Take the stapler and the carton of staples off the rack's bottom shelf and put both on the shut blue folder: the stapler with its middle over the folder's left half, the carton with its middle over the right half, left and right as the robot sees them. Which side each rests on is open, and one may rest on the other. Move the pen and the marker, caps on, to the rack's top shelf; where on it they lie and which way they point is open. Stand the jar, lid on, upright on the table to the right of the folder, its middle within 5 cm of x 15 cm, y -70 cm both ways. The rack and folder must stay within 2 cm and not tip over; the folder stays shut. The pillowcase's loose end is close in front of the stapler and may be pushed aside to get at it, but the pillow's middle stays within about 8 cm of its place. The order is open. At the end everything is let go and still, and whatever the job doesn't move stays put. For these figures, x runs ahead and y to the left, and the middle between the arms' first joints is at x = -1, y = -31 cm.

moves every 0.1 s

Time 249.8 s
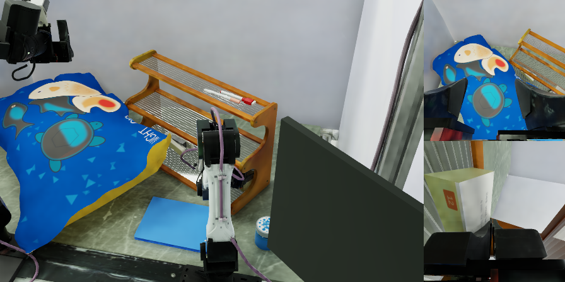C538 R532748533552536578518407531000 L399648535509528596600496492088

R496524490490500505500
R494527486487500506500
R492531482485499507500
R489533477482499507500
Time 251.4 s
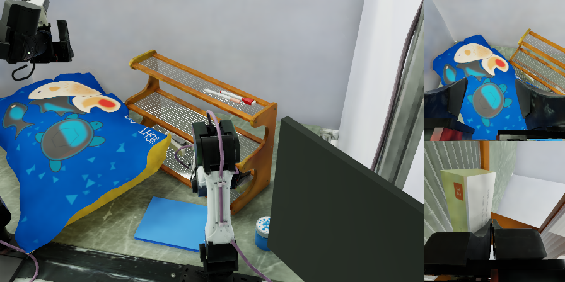C538 R527746530551540576521408534000 L399648535509528596600496492088

R506481501512501493500
R509489502509501494500
R511497502506500495500
R511499500504501496500
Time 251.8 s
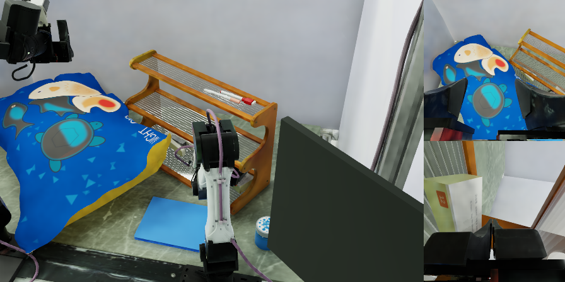C538 R529743532552532579517405528000 L399648535509528596600496492088

R510500500503500498500
R506501500
R504503501501498500500
R503503500
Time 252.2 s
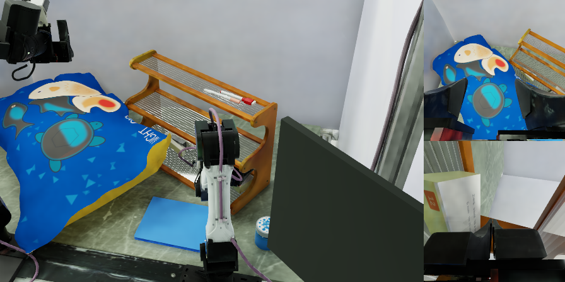C538 R531744533552531579516405527000 L399648535509528596600496492088

R504503499500500500500
R505503498500501500500
R505502497
R504501498
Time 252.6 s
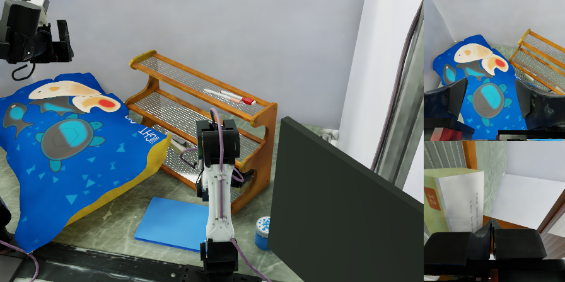C538 R532745533553532579516405528000 L399648535509528596600496492088

R502499499
hold
hold
hold
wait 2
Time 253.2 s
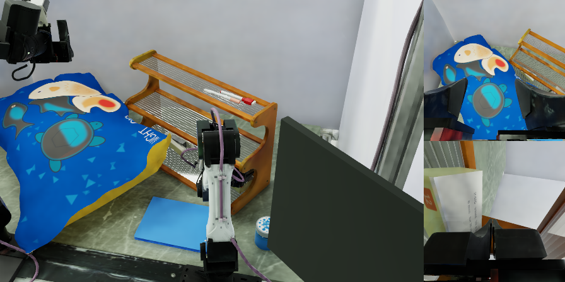C538 R533745533553532579516405527000 L399648535509528596600496492088

hold
R500501498
R500502498
R500502497
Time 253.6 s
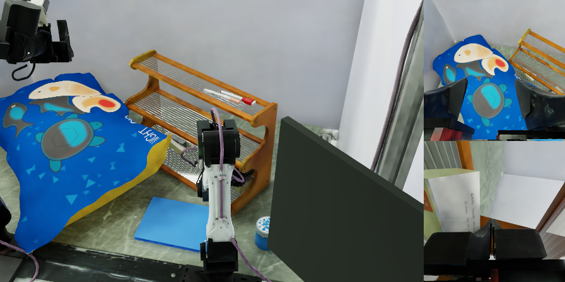C538 R533744533553531579516405526000 L399648535509528596600496492088

R500502497
R500502497
R500502498
hold
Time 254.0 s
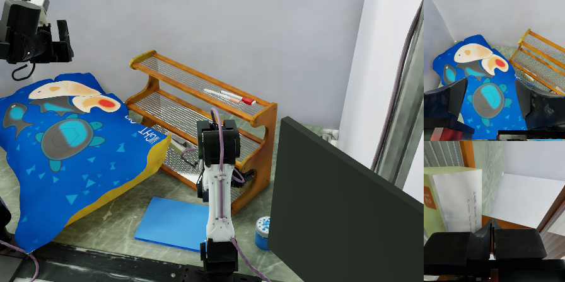C538 R533745533553531579516405527000 L399648535509528596600496492088

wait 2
R500502499499500501500
R499504499498500501500
R499507498496500502500
R499511497494499502500
R498513497494499503500
R498513497494499504500
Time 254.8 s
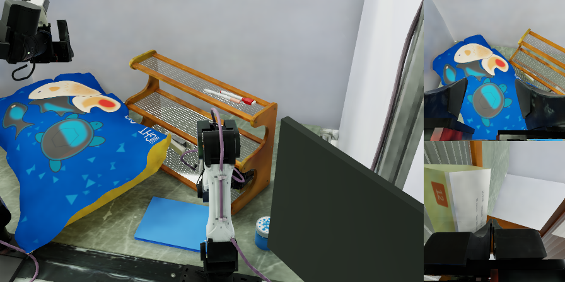C538 R532747532552535578516406531000 L399648535509528596600496492088

R498513497495499505500
R498513497494500505500
R498515496494500505500
R499518495492500505500
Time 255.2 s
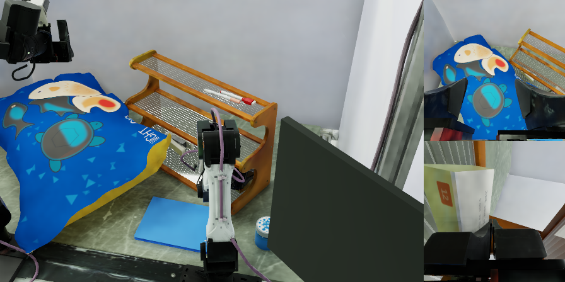C538 R532748532551536578517407531000 L399648535509528596600496492088

R498520494490500505500
R497523493488499506500
R495526490486499507500
R493529486483499507500
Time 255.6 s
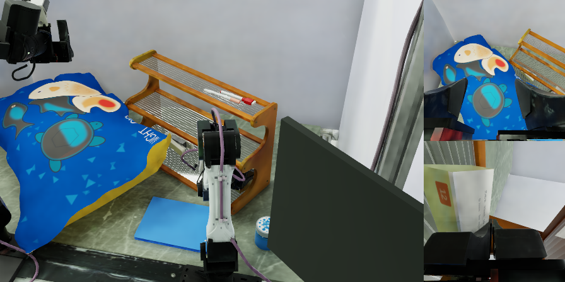C538 R532748532551538577519407532000 L399648535509528596600496492088

R489531483481499508500
R486533479479498508500
R484533477479498509500
R483533475479498508500
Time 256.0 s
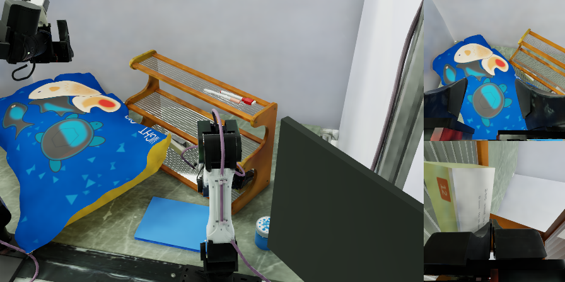C538 R532748530550543575523410536000 L399648535509528596600496492088

R480532475479498508500
R478531474479498508500
R477530474480498507500
R477529474481498507500
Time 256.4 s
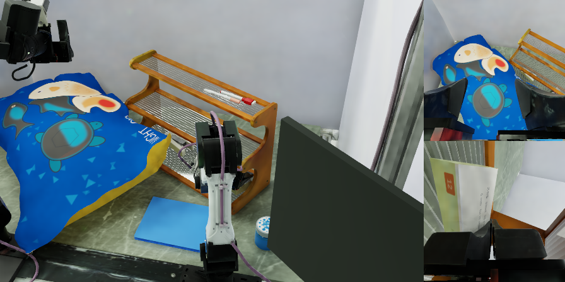C538 R529748528549548573527412540000 L399648535509528596600496492088

R480523477485499504500
R483518481489499502500
R487508487496500499500
R490499492502500497500
